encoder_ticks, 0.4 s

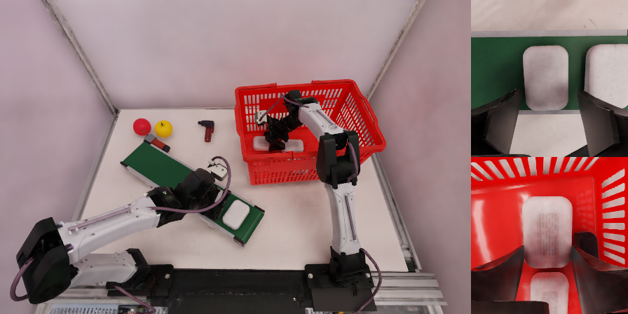R joints 11 139 120 -57 -38 -74, 492 -130 51, 8 65 -76, 100 -3 8, 60. L joints -52 70 43 -21 -11 -13, 212 83 106, 56 -38 -74, -56 -83 0, 74. Camera -140 -8 872, 56 2 -83, 0 -100 -2
2170,3630,3418,1396,1616,1202,60,1461,2840,2532,1804,1919,1903,74

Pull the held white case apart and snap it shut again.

2158,3524,3473,1268,1620,1313,19,1569,2833,2757,1561,2081,1879,75
